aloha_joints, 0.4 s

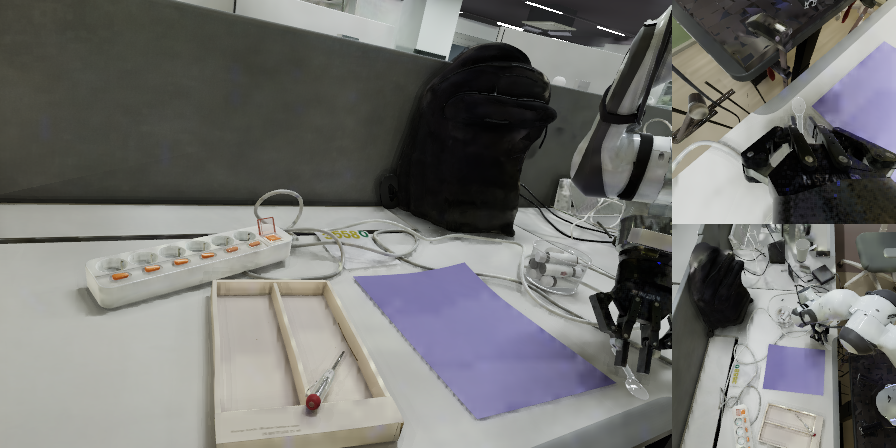R joints -25 48 -23 -106 18 114 -15, 298 -343 21, -43 41 -81, 71 70 -2, 26. Camera 78 330 350, 80 -48 -36, -45 -88 18
[-0.436, 0.843, -0.410, -1.850, 0.314, 1.981, -0.269, 0.29]

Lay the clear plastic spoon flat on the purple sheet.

[-0.443, 0.855, -0.402, -1.849, 0.322, 2.011, -0.295, 0.29]
